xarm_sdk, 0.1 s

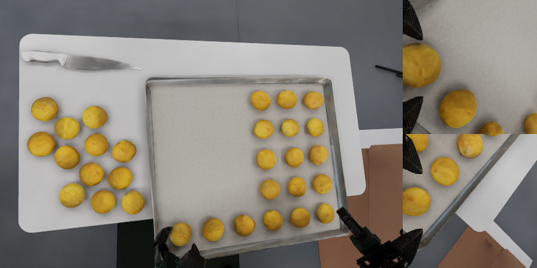R 267 -459 123, 35 -35 -87, -71 -71 0, 83. L 230 67 29, 42 -35 -84, -63 -78 1, 84. Camera 449 196 857, 11 -23 -97, -2 -97 23
right.set_servo_cartesian([266.5, -459.4, 123.4, -179.9, -30.0, -45.1])
right.set_gripper_position(737)
left.set_servo_cartesian([230.2, 66.9, 29.0, 179.4, -33.4, -38.5])
left.set_gripper_position(747)

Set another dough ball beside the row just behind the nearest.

right.set_servo_cartesian([266.5, -459.2, 123.3, -179.9, -30.0, -45.1])
left.set_servo_cartesian([239.7, 87.9, 70.4, 180.2, -34.0, -38.8])
left.set_gripper_position(744)
